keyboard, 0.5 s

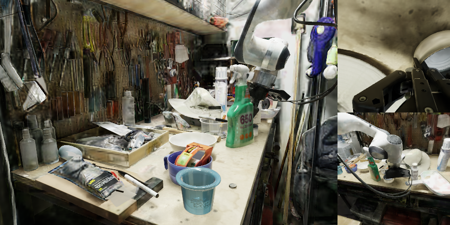R 300 229 874, -35 94 -1, -11 -5 -99, 5. Camera 257, -1 19 98, 100 3 0

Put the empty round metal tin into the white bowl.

> d7 r67 w18 x5
